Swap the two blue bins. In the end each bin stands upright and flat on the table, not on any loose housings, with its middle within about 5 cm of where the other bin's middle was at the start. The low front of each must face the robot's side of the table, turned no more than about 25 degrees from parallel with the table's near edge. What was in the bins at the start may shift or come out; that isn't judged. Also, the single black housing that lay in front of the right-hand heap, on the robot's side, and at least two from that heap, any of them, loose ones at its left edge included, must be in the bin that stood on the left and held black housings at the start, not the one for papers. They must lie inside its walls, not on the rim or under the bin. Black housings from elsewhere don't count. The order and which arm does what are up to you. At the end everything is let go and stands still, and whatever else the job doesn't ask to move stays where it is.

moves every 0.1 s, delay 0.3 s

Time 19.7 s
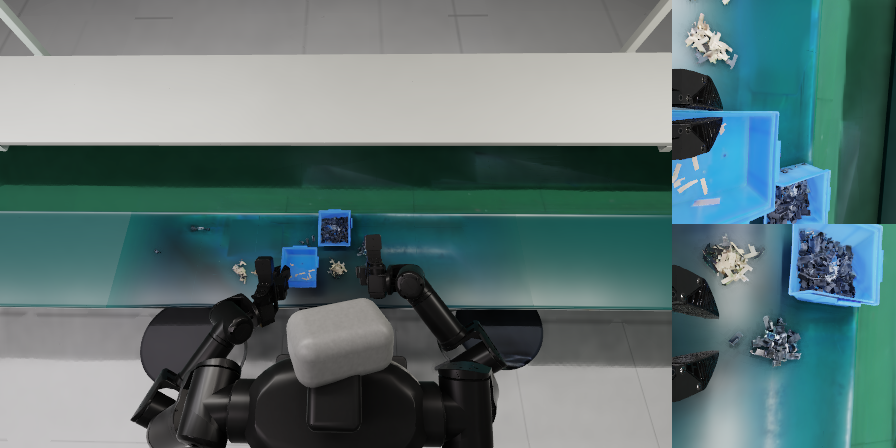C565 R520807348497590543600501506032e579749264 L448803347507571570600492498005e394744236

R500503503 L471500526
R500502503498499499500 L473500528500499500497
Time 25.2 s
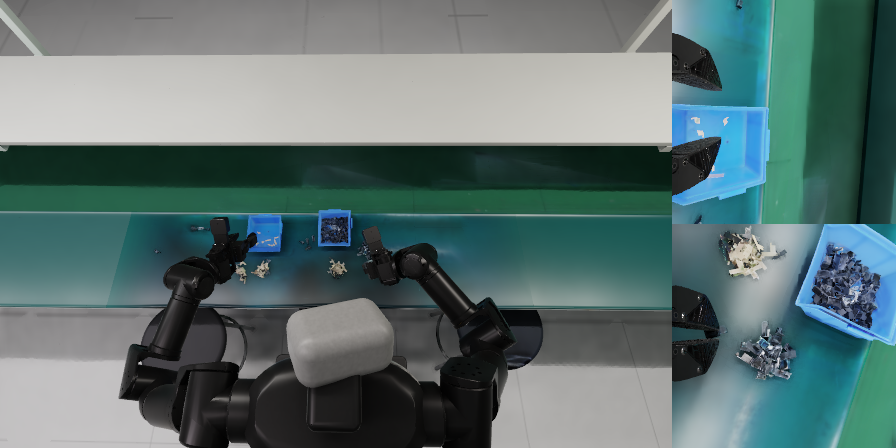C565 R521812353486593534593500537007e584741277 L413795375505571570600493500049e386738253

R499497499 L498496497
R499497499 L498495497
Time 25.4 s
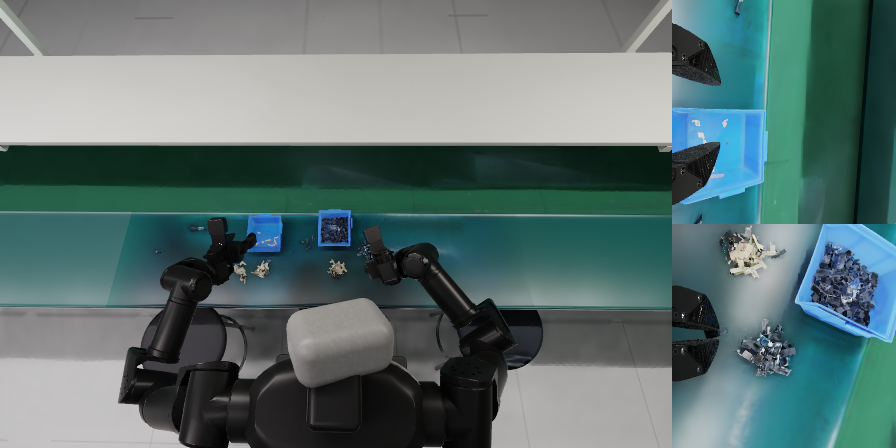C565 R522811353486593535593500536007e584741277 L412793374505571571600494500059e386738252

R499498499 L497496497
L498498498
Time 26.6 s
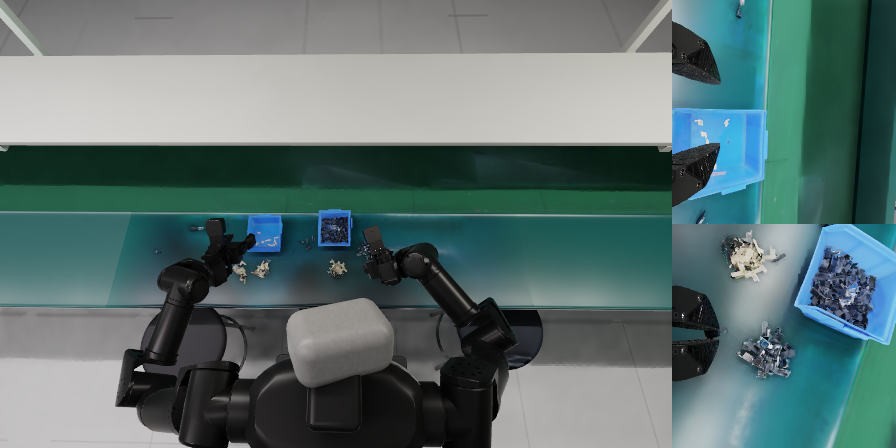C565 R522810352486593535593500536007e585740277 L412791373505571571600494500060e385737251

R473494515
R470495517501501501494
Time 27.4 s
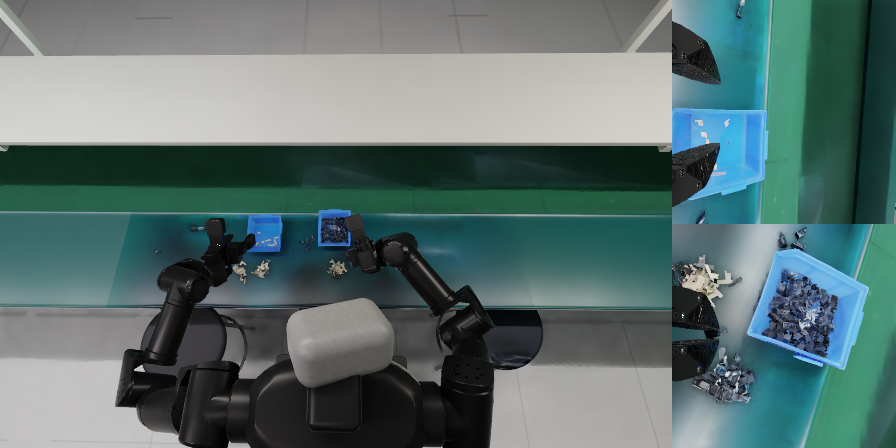C565 R507807363487592538594500533007e571740286 L412791373505571571600494500060e385737251

R475505523501502500494
R477507525502502500494
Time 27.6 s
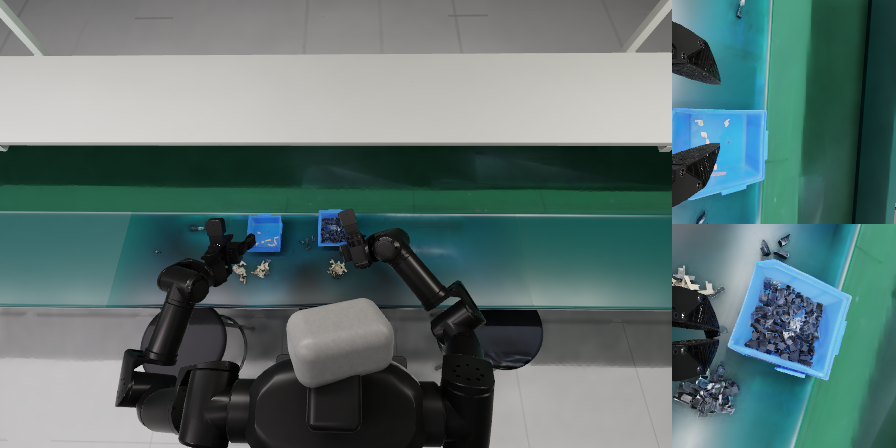C565 R501806368487591539595500531007e566739290 L412791373505571571600494500060e385737251

R480510525e477482518
R482511526501501500494e476479519
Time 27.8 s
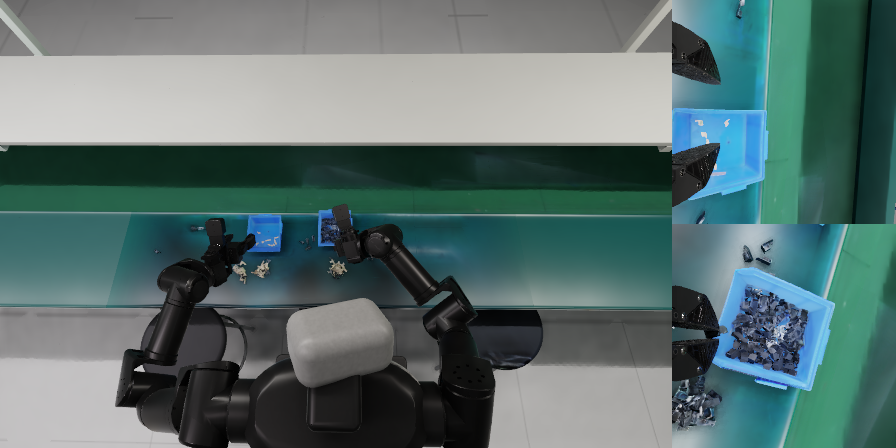C565 R496806373487591540595500530007e561737293 L412791373505571571600494500060e385737251

R486509525502502500494
R486508520
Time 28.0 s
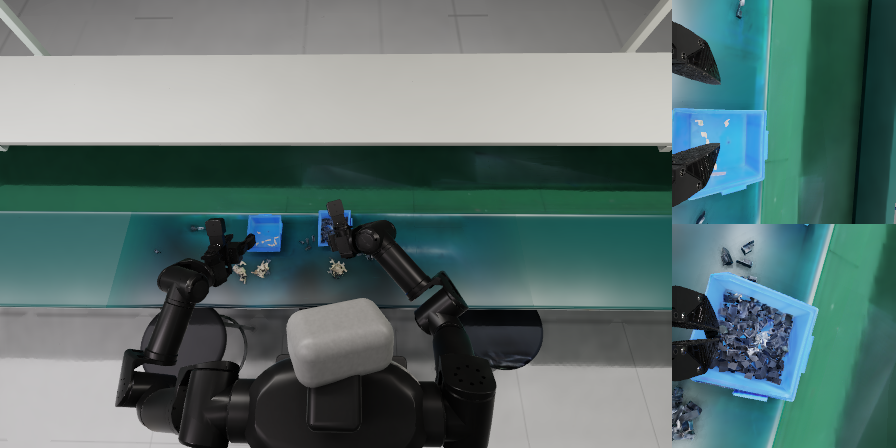C565 R492808378487590542596500529007e555734296 L412791373505571571600494500060e385737251

R492505510500501500516
R497501503500500499516
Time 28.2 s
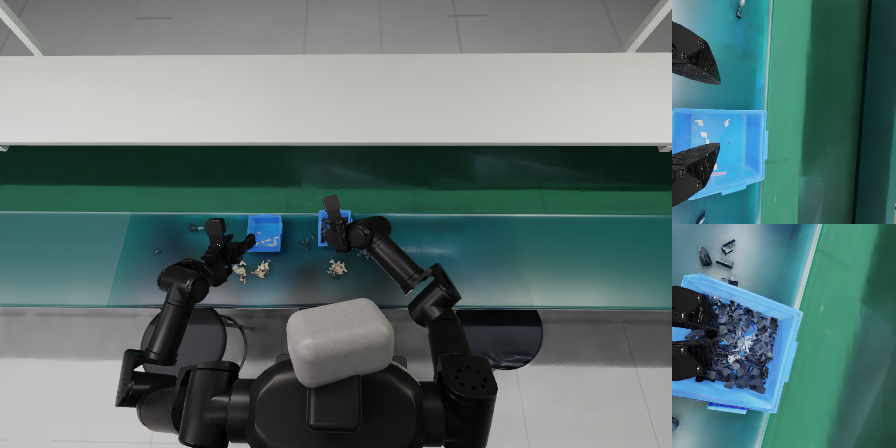C565 R489810384487589543596501528007e551730300 L412791373505571571600494500060e385737251

R500501500500500500514
R499500500500500500507
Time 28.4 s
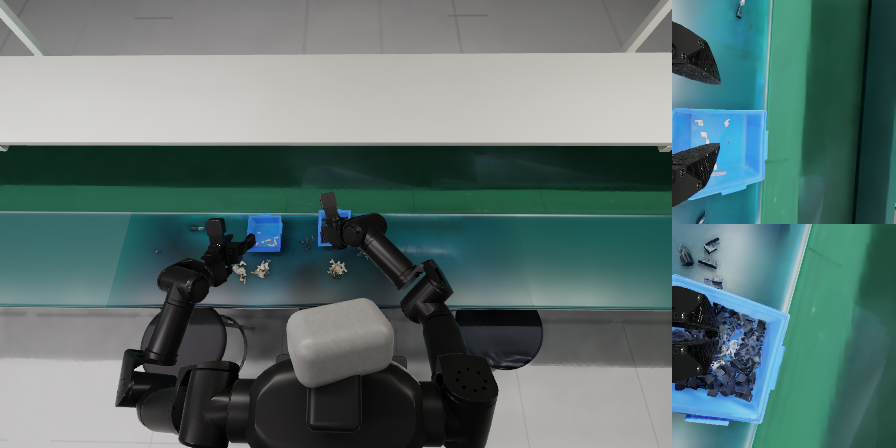C565 R486812387487589544596501527007e547728302 L412791373505571571600494500060e385737251

hold
hold
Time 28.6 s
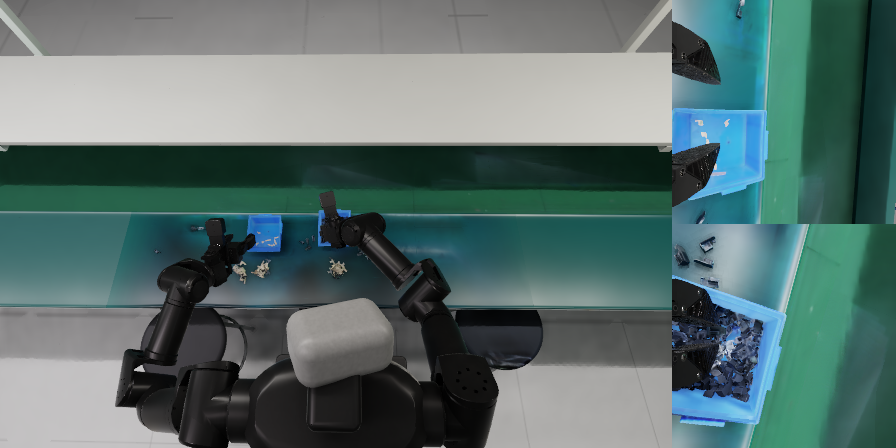C565 R486812388488589544596500527017e546727302 L412791373505571571600494500060e385737251

hold
hold
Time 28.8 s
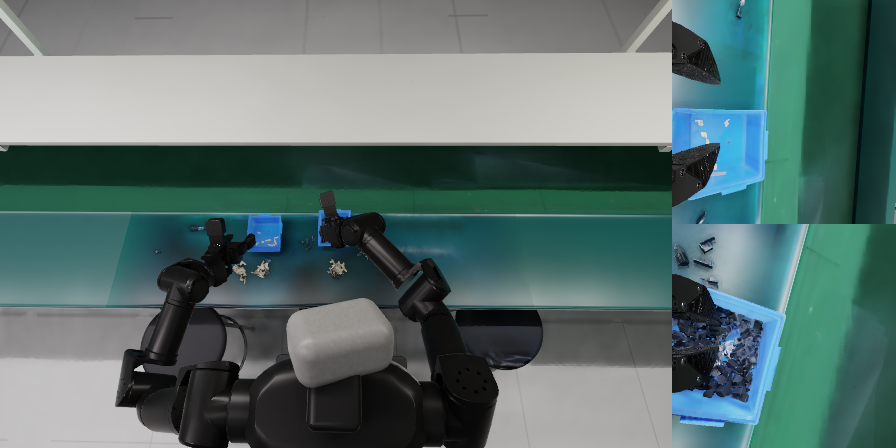C565 R486812388488589544596500527021e546727302 L412791373505571571600494500060e385737251

R505497493499501500500
R510493486499503500500
R515492480499504500500
R517492476498505500500e530514489
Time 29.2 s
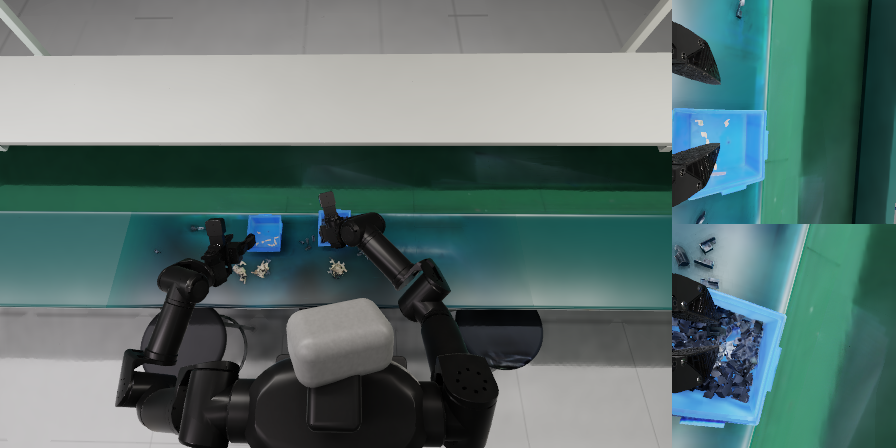C565 R486812387488589543596500527022e546728302 L412791373505571571600494500060e385737251

R519492475498505501500e531513488
R522493477499504499500
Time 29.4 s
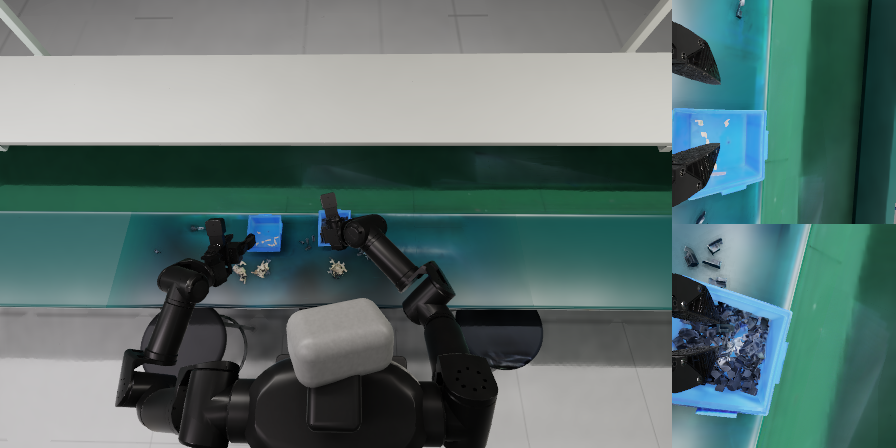C565 R488810385489589543597500525022e548729301 L412791373505571571600494500060e385737251

R523497476498505500500
R523498477498505501500
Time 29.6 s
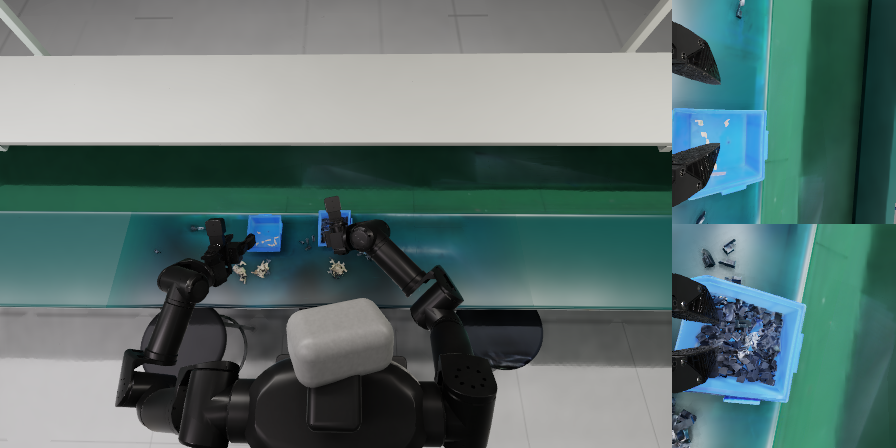C565 R492807379491590542598500520022e555733297 L412791373505571571600494500060e385737251

R527502480498505500500
R528504482498506500500
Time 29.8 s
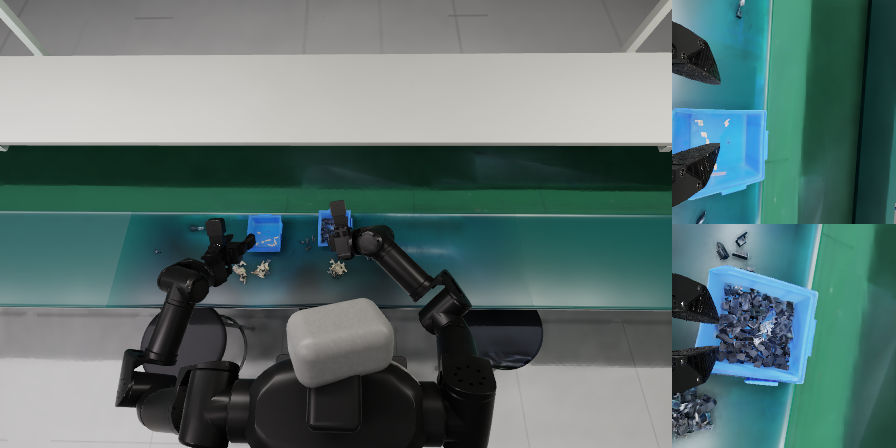C565 R496806374493591542599500517022e560736294 L412791373505571571600494500060e385737251

R529505484498506500500
R528506484498505500500e524504486
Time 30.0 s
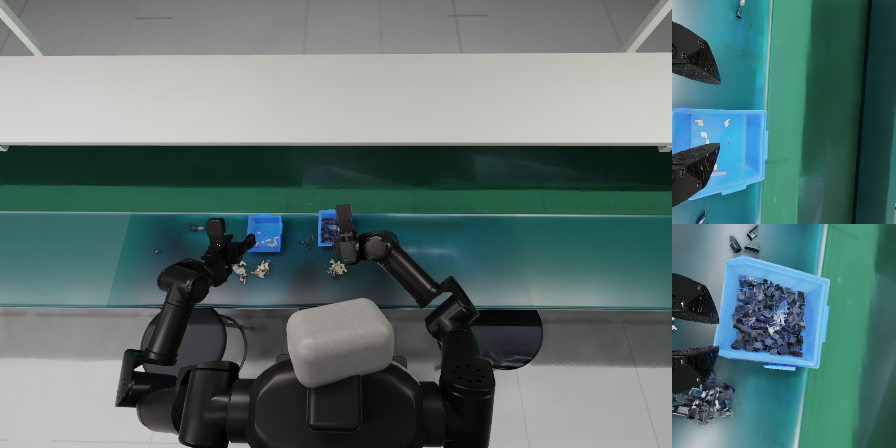C565 R501806370494591541599500514022e565739290 L412791373505571571600494500060e385737251

R518505490499503500500
R515505491499502499500
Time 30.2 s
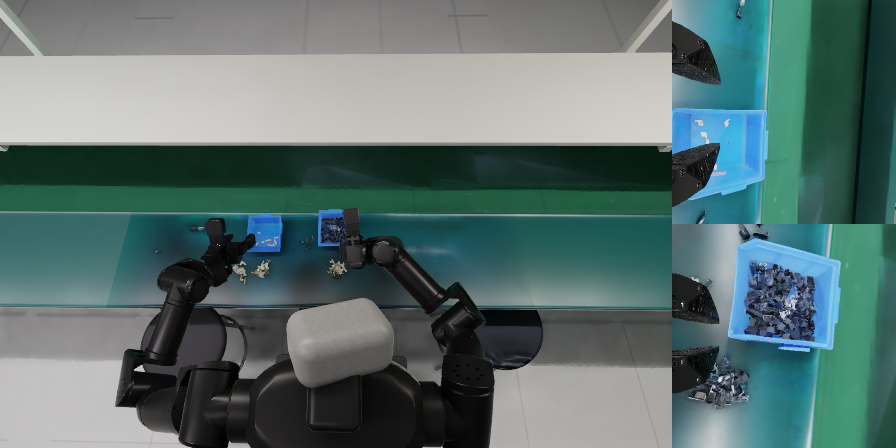C565 R506806366496592540600500510022e569740287 L412791373505571571600494500060e385737251

R514504490499503499500
R517505491499503499500
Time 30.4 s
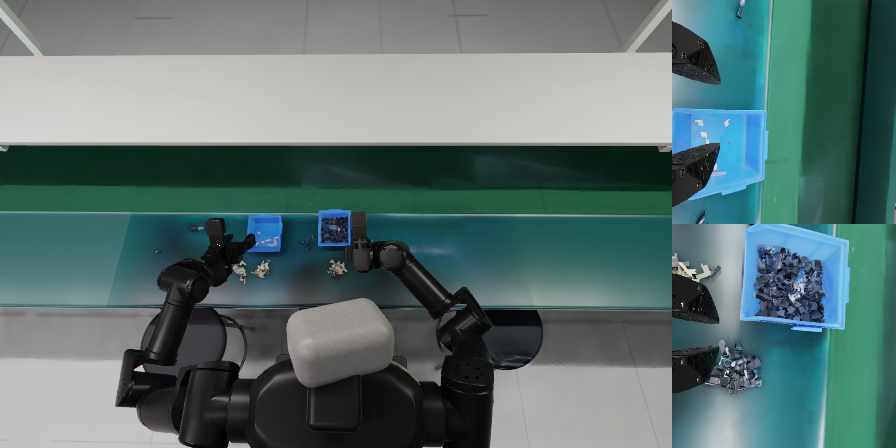C565 R511807364497592539600501506022e573741284 L412791373505571571600494500060e385737251

R513503493499502500500
R511502495
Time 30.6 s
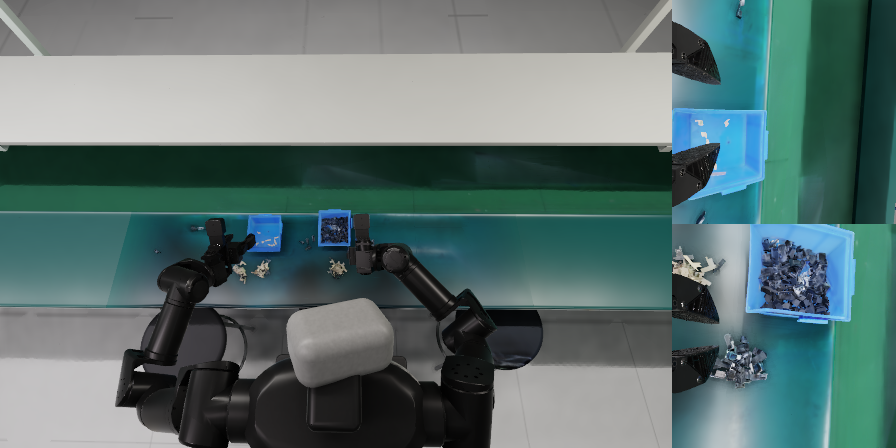C565 R513808362498592539600500505022e575741283 L412791373505571571600494500060e385737251

R509502496500502500500
R508502496
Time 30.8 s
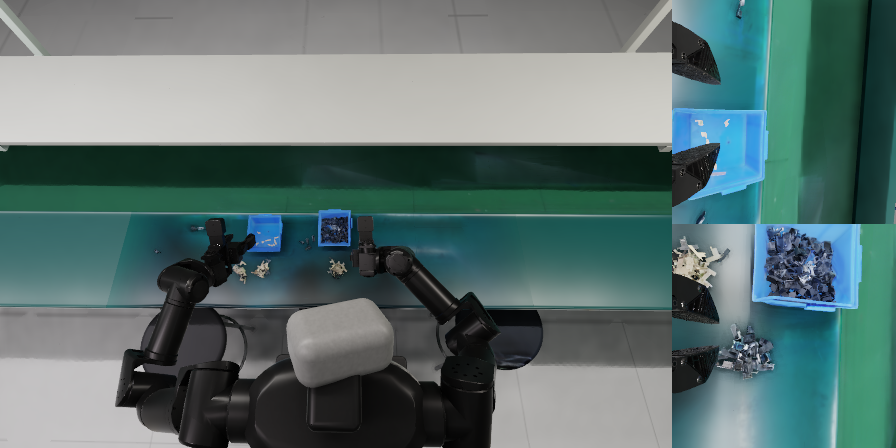C565 R516809360499592538600500503022e576742281 L412791373505571571600494500060e385737251

R507502496499501500500
R507502497
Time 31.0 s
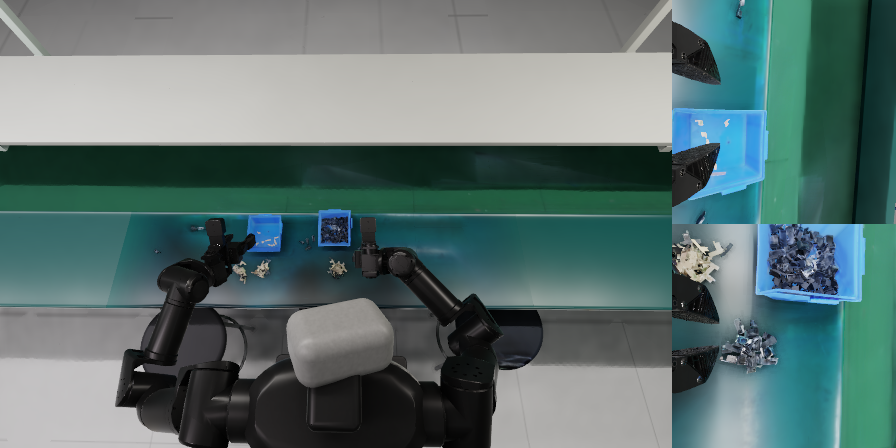C565 R517809360499593538600500503022e578742280 L412791373505571571600494500060e385737251

R507502497500502500500
R507502496
